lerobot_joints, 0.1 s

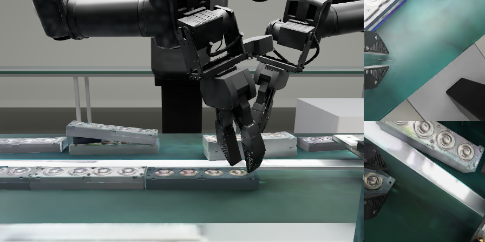R joints -66 -15 84 -92 0 42 71, 397 114 33, -11 26 -96, 84 54 5, 41. L joints -34 79 -65 -148 -14 29 -73, 185 186 34, -14 -18 -97, -79 62 0, 20. Camera 929 -3 241, -97 0 -24, 0 100 0
{"right_j1.pos": -65.9, "right_j2.pos": -14.7, "right_j3.pos": 84.0, "right_j4.pos": -92.4, "right_j5.pos": 0.2, "right_j6.pos": 41.9, "right_j7.pos": 70.6, "right_grip.pos": 38, "left_j1.pos": -34.0, "left_j2.pos": 78.9, "left_j3.pos": -65.4, "left_j4.pos": -147.7, "left_j5.pos": -14.0, "left_j6.pos": 29.1, "left_j7.pos": -73.1, "left_grip.pos": 18}

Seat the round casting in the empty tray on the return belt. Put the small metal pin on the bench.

{"right_j1.pos": -66.0, "right_j2.pos": -14.7, "right_j3.pos": 83.9, "right_j4.pos": -92.3, "right_j5.pos": 0.0, "right_j6.pos": 42.3, "right_j7.pos": 70.7, "right_grip.pos": 42, "left_j1.pos": -34.9, "left_j2.pos": 94.5, "left_j3.pos": -60.3, "left_j4.pos": -149.2, "left_j5.pos": 5.6, "left_j6.pos": 24.2, "left_j7.pos": -60.3, "left_grip.pos": 33}
